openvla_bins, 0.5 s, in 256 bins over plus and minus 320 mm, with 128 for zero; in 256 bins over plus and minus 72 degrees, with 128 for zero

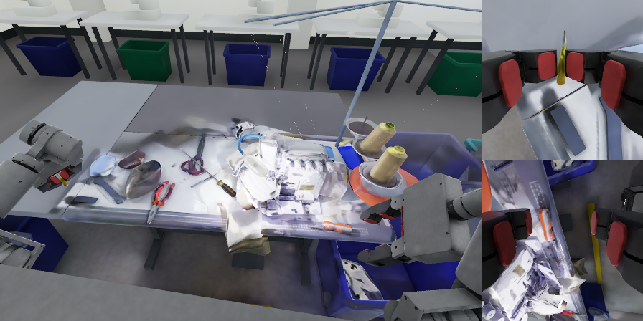R 390 237 707, -15 48 86, -33 80 -50, 106. L -723 76 929, -48 32 82, 62 -53 57, 2. Base. Head 8 45. Camera 774, 1 -71 -71

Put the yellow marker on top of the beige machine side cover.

128 128 128 128 128 128 255 135 125 125 123 136 134 0 128 128 128 128 128
